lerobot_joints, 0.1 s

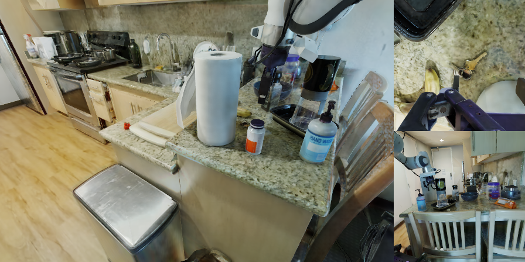R joints 12 5 -5 -110 -4 122 -22, 609 58 143, 12 -6 -99, -47 87 -11, 72. Camera 263 586 383, 69 -50 -53, -60 -80 -2
{"j1.pos": 11.6, "j2.pos": 5.0, "j3.pos": -5.0, "j4.pos": -110.2, "j5.pos": -3.8, "j6.pos": 121.9, "j7.pos": -21.5, "grip.pos": 82}

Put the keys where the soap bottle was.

{"j1.pos": 7.7, "j2.pos": 16.4, "j3.pos": -4.4, "j4.pos": -102.2, "j5.pos": 4.5, "j6.pos": 124.6, "j7.pos": -43.3, "grip.pos": 83}
